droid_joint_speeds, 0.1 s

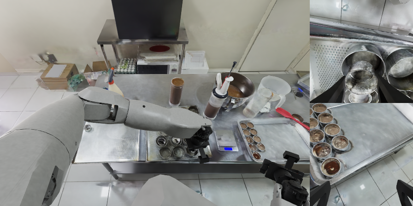R joints 6 -9 1 98 0 -41 0, 593 -280 99, 77 -7 -63, 3 -99 15, 89. L joints 51 37 -87 -91 -30 11 70, 494 79 58, 1 0 -100, -66 75 -1, 41. Torso joints -46. Base. Head 31 51. Camera 121 81 825, 53 33 -78, 53 -85 0

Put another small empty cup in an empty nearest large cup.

[0.00, 0.00, 0.00, 0.00, 0.00, 0.00, 0.00, 0.01, -0.06, -0.04, -0.03, 0.12, -0.03, 0.00, -0.08, 0.57, 0.000, 0.000, 0.000, 0.00, 0.00, 0.00]
